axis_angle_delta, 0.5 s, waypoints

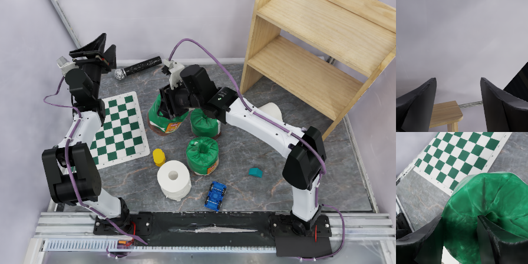R 319 152 253, 36 81 -47, 76 -54 -36, 37. L 493 332 372, 98 -1 22, -22 15 97, 54. Camera -161 11 951, 49 3 -87, 1 -100 -3

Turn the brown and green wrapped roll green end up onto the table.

right position: 0.8 2.6 -6.0; rotation: -0.89 -0.30 0.35 17.3; gripper: 0.0
left position: 1.1 0.6 -2.4; rotation: 0.22 0.85 0.48 4.0; gripper: 5.3
